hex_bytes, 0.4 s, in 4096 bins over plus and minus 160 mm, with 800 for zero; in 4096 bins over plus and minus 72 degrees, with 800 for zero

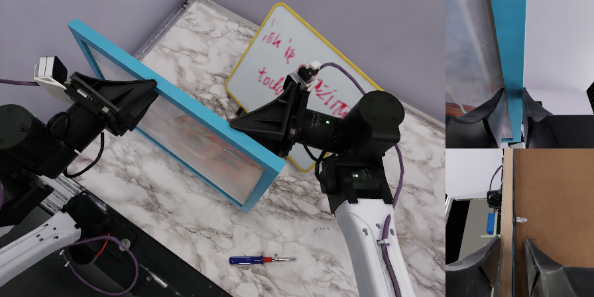R 32 413 179, -95 -1 30, -6 99 -13, 33. L -119 407 244, 59 4 81, 2 -100 3, 20. Camera 771, 1 95 32, 100 -1 0

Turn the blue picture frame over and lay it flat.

7FF7FD8058038067F79FE7EA8037F87FE7F57FAFFF
